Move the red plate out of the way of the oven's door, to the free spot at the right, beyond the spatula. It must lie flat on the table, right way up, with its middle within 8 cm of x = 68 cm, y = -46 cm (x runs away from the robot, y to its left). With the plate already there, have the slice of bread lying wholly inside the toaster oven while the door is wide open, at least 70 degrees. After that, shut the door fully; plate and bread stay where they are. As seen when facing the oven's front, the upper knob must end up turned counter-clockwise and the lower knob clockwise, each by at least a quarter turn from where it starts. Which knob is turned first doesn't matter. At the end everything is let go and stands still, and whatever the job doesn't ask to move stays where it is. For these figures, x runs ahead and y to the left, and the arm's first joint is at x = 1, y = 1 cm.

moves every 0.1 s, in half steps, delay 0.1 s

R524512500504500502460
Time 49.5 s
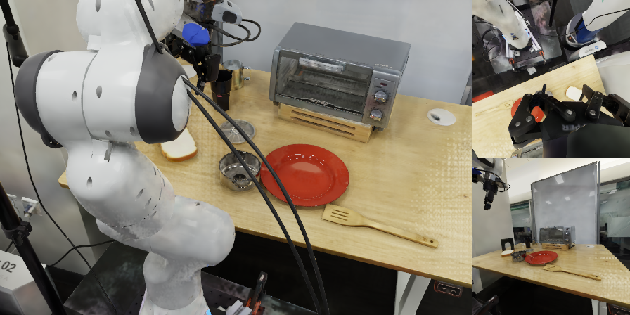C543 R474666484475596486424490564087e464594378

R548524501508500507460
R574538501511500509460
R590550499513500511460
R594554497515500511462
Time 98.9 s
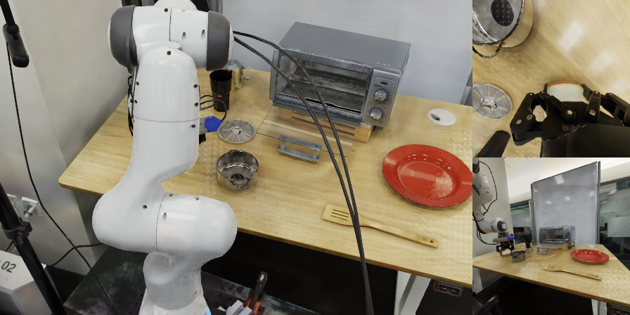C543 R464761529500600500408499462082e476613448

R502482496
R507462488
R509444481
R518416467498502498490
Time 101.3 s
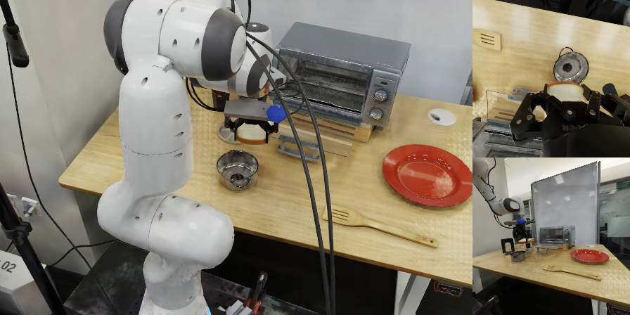C543 R516729512500600501401499517081e482597420

R581506542496524500490
R593508547496524500490
R577508544496520500490
R581510546496520500490
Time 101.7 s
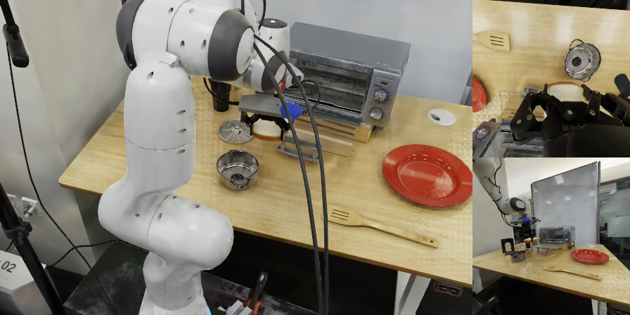C543 R527729514500600501403500526081e485599423

R583510550498522500490
R592510555498524500490
R575510546498520500490
R574512556498516498490
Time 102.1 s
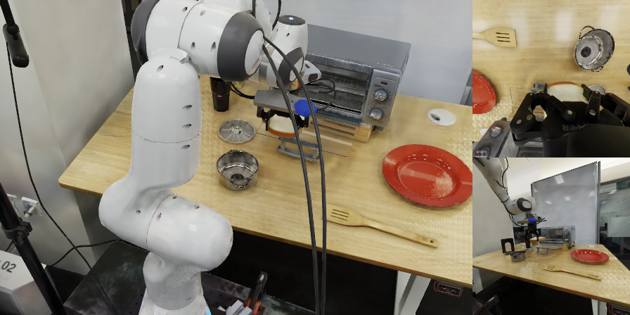C543 R538729519500600502406499534081e490602428

R571514567500514498490
R573514575502514498490
R574516586504512496490
R571520593504510496490
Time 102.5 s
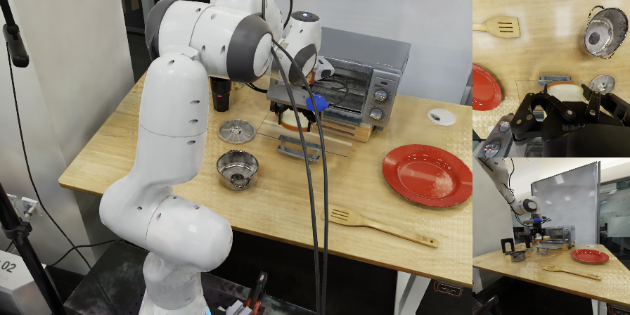C543 R548729527501600505408499539081e494606434

R562520589504508496490
R557522596508506495490
R557522600513506491490
R548520586513504493490
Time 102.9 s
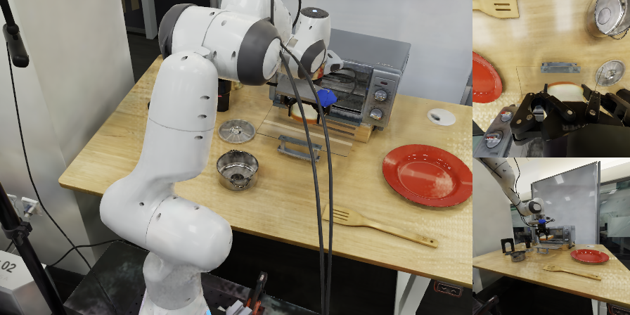C543 R555729536503600508408499540081e498611439

R547522592519504489490
R547522598523504488490
R547522602527504486490
R545522602529502486490
